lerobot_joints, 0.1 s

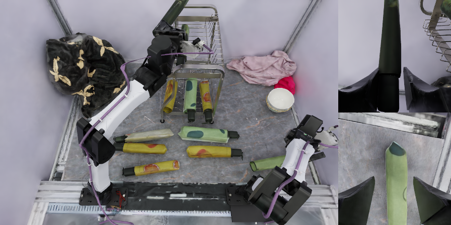R joints -41 63 40 -36 24 33, 154 -508 98, 10 -62 -78, -99 -16 1, 63. L joints -40 109 114 -1 -28 87, 497 36 464, 98 -21 6, 4 -10 -99, 35. Camera -158 12 962, 51 2 -86, 0 -100 -2
{"right_j1.pos": -41.4, "right_j2.pos": 62.9, "right_j3.pos": 39.6, "right_j4.pos": -36.0, "right_j5.pos": 23.8, "right_j6.pos": 33.1, "right_grip.pos": 71, "left_j1.pos": -39.9, "left_j2.pos": 109.3, "left_j3.pos": 114.2, "left_j4.pos": -0.8, "left_j5.pos": -27.8, "left_j6.pos": 87.4, "left_grip.pos": 40}

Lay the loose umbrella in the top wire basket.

{"right_j1.pos": -41.4, "right_j2.pos": 62.9, "right_j3.pos": 39.6, "right_j4.pos": -36.0, "right_j5.pos": 23.8, "right_j6.pos": 33.1, "right_grip.pos": 71, "left_j1.pos": -41.5, "left_j2.pos": 111.8, "left_j3.pos": 114.7, "left_j4.pos": -2.0, "left_j5.pos": -35.5, "left_j6.pos": 75.5, "left_grip.pos": 28}
